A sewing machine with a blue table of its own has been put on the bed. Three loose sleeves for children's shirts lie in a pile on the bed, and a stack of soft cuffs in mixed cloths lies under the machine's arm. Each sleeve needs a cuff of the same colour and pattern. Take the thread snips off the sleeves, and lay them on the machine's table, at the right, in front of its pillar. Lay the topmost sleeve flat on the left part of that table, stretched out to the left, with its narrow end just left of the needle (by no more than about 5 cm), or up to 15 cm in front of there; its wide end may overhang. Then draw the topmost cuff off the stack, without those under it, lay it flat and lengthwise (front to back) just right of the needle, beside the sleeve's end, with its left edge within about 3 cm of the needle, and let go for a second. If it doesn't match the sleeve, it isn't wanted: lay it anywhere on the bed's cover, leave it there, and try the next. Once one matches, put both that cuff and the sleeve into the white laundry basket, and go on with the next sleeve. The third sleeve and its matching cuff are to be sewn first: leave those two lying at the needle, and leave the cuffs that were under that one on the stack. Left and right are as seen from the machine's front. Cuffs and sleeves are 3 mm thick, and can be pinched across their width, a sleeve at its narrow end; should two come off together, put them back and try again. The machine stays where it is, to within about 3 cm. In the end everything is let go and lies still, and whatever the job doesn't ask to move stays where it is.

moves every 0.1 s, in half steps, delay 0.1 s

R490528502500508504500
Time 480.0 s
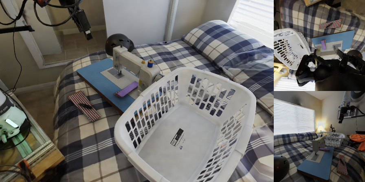C544 R451564392517598506445504583085e333490332

R482558503500516506500
R483556505500516506500
R480568508500520506500
R478574509502524506500
R475586508503528507500
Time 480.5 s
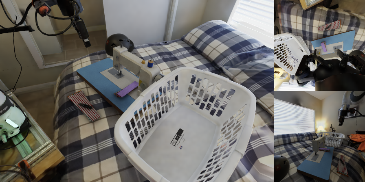C544 R448572392513599504451503587085e334490333

R481570506502522506500
R478572504502524506500
R479576506502526506500
R475586508502528506500
R481570506504522505500
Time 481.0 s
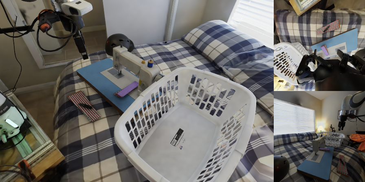C544 R443587393509600502464501593085e336489336

R479572506504522505493
R479576506503524503493
R474586506501528504495
R481570506501522504500
R481572506501524504486
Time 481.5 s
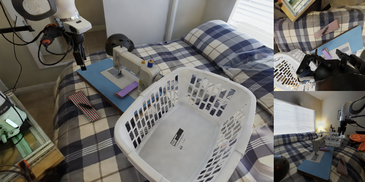C544 R439601394506600501477500597078e339488339

R481576506503526503486
R476586505503528503487
R480570504501522504500
R478574504501524502487
R479576506501526502487
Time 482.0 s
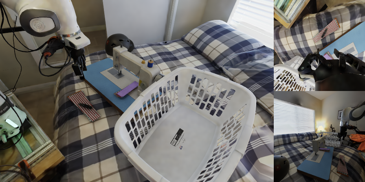C544 R435615395503600501490500599062e345487344

R474588506503530501490
R478570504503524501500
R478574504501526502491
R478576504501528502491
R474586506501532502494
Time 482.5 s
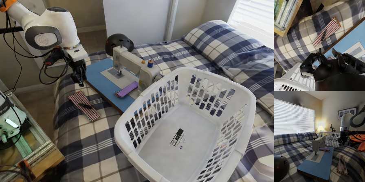C544 R430629396503600500504500600044e353487350

R478570504501526502500
R478576504501526504500
R478580504501528504500
R476588505501530502500
R480572504501524502500
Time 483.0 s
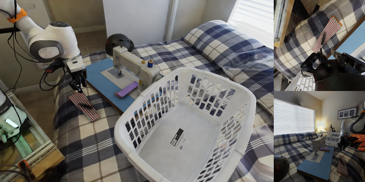C544 R426642397501600500520500598042e363488358

R483572505501520502500
R487566505501518502500
R490562506501516502500
R490558508500514500500
R493550509500512500500
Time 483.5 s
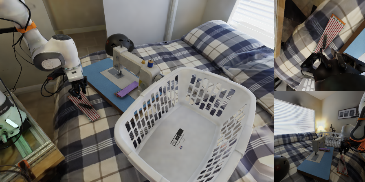C544 R422655396500600500530500595042e374492366

R497536510500510500500
R501528508500508500500
R504522509
R504520509
R501522508
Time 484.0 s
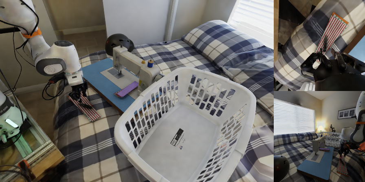C544 R421661397500600499533501594042e381496371

R501522508
R499522509
R501516508
R501510508
R503506507
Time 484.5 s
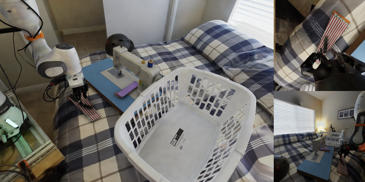C544 R421665397500600499533501594042e384498374

R503502507
R501500508
R500500506
R500500504
hold
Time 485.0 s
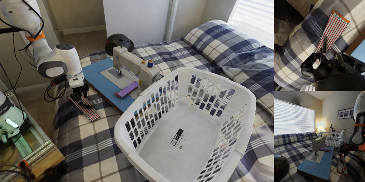C544 R421665398500600499534501594042e384499374

hold
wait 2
R500526500
R500550500496500501500
R500564500
R501570502495500504500
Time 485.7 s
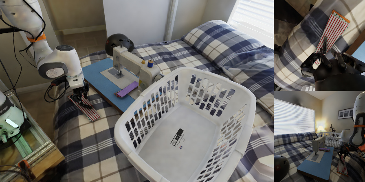C544 R421668398500600499535501594042e386501376

R504564499
R506556498
R506538498
R506522498
R506510500
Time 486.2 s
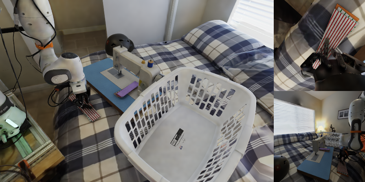C544 R421678398498600498535503594042e394509382

R504502500
R504498499500500500460
R501498497500500500460
R500498496500500500462
R500498496500500500472
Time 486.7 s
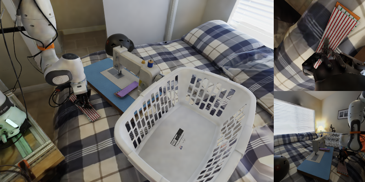C544 R421678398498600498535503594023e395510383

R500498496500500500481
R500498496500500500483
R500498496500500500483
R500498496500500500483
R500498496
R500498496
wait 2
R507470497
R515442494500496500490
R548418490503490501490
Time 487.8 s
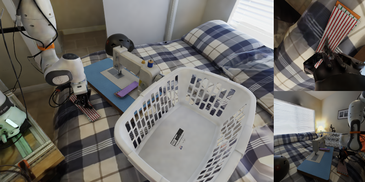C544 R422678398499600498536503593017e395509382

R576402487503482503490
R594412482503480503490
R599432484503478503490
R594452488503478503490
R591470496501478504490
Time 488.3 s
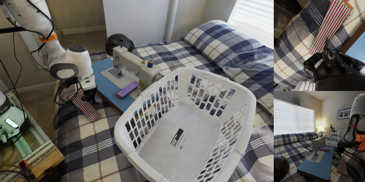C544 R437665394499600500529500596017e390501371

R591480500501478504490
R593484501501476504490
R597490504500478504490
R599496506499478507490
R600502507499478507490
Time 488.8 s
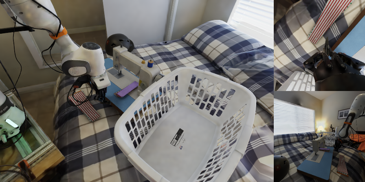C544 R454659391499600501519499598017e393501366

R603504510499480507490
R603506510497480508490
R604506512497480508490
R607512513497480508490
R607518513497482508490
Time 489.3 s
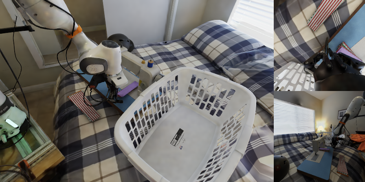C544 R472656390496600501509500600017e399506365

R600522512497482508490
R576524513496486506490
R561534512496488506490
R548542513496490506490
R541544511496490506490
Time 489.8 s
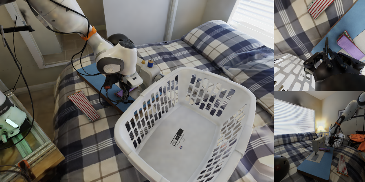C544 R486658391494600500503501600017e407513365

R538542509497490503490
R533536508497490503490
R525528507497492503490
R517524506497494503490
R511524506497494503490
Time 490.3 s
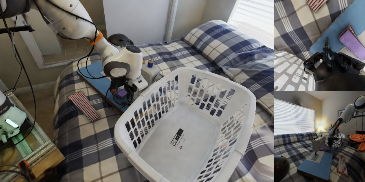C544 R492663391493600499501501600017e412519366

R507526508497494503490
R507530506497494503490
R507528506497494503490
R507524506497494503490
R507518506496494501490
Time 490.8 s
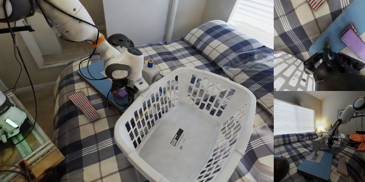C544 R492665391493600499501501600017e413521366

R505514507496494501490
R505516507496494501490
R505514507497494503490
R503514507
R500514506
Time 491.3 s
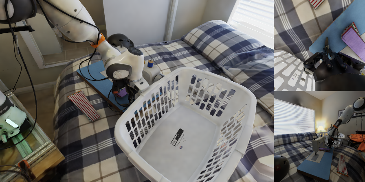C544 R493666391493600498499502600017e414522366

R500512504
R500510500
hold
hold
hold
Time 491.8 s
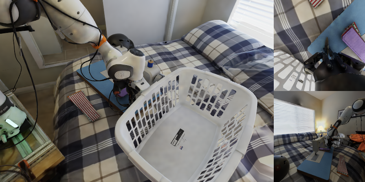C544 R493668392491600498498502600017e415524367

hold
R501498497499502498526
R501498497499502498526
R501498497499502498525
R501498497499502498516
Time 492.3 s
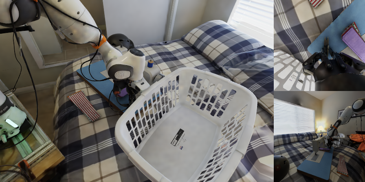C544 R493668392491600498498502600030e415524367

R501498497499502498507
hold
hold
hold
hold
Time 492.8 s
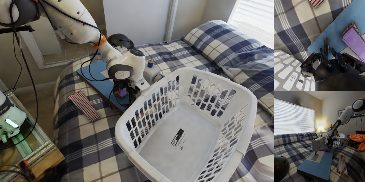C544 R493668392491600497498502600042e415524367

hold
hold
hold
R488470496502504499500
R480442493502508499500
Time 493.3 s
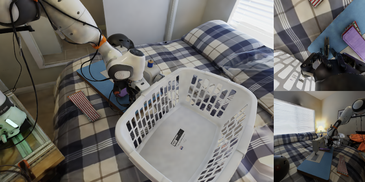C544 R494668392492600497499503600042e414523367

R453436480501520497500
R428436471502530495500
R417450475505530496500
R402470475506534498505
R393486476506538498505
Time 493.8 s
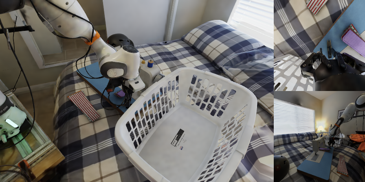C544 R488661387495600498512503599043e409515365

R406492481506532498500
R404496480506534498514
R402494481506538498514
R414492485504534499511
R410490484503536497515
